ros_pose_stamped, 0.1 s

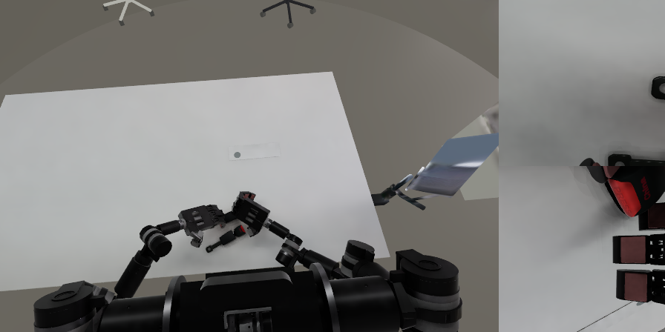R 449 -16 25, 2 65 -76, 98 12 13, 37, tips -27 91 161, -18 146 173, -39 147 131, -36 167 106. L 326 222 78, -63 -48 -62, -74 10 67, 117, tips -34 -92 163, 51 -217 211, 53 -238 181, 47 -262 153. Camera 50 -15 1438, 42 -2 -91, -8 -100 -2
right_pose: {position: {x: 0.4490, y: -0.0156, z: 0.0251}, orientation: {x: -0.606, y: -0.716, z: -0.272, w: 0.215}}
right_gripper: {position: 0.0368}
right_thumb: {thumb_x: -0.0273, thumb_y: 0.0911, thumb_z: 0.1606}
right_index: {index_x: -0.0180, index_y: 0.1464, index_z: 0.1728}
right_middle: {middle_x: -0.0387, middle_y: 0.1469, middle_z: 0.1310}
right_ring: {ring_x: -0.0365, ring_y: 0.1665, ring_z: 0.1055}
left_pose: {position: {x: 0.3259, y: 0.2220, z: 0.0778}, orientation: {x: 0.666, y: -0.604, z: -0.080, w: 0.430}}
left_gripper: {position: 0.1173}
left_thumb: {thumb_x: -0.0341, thumb_y: -0.0916, thumb_z: 0.1631}
left_index: {index_x: 0.0506, index_y: -0.2169, index_z: 0.2112}
left_middle: {middle_x: 0.0525, middle_y: -0.2384, middle_z: 0.1811}
left_ring: {ring_x: 0.0468, ring_y: -0.2616, ring_z: 0.1534}

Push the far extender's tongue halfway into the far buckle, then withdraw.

right_pose: {position: {x: 0.4542, y: -0.0311, z: 0.0250}, orientation: {x: -0.606, y: -0.716, z: -0.272, w: 0.215}}
right_gripper: {position: 0.0359}
right_thumb: {thumb_x: -0.0269, thumb_y: 0.0911, thumb_z: 0.1607}
right_index: {index_x: -0.0177, index_y: 0.1465, index_z: 0.1728}
right_middle: {middle_x: -0.0385, middle_y: 0.1472, middle_z: 0.1312}
right_ring: {ring_x: -0.0365, ring_y: 0.1663, ring_z: 0.1054}
left_pose: {position: {x: 0.3258, y: 0.2220, z: 0.0779}, orientation: {x: 0.667, y: -0.603, z: -0.080, w: 0.430}}
left_gripper: {position: 0.1168}
left_thumb: {thumb_x: -0.0342, thumb_y: -0.0916, thumb_z: 0.1631}
left_index: {index_x: 0.0505, index_y: -0.2169, index_z: 0.2112}
left_middle: {middle_x: 0.0525, middle_y: -0.2385, middle_z: 0.1812}
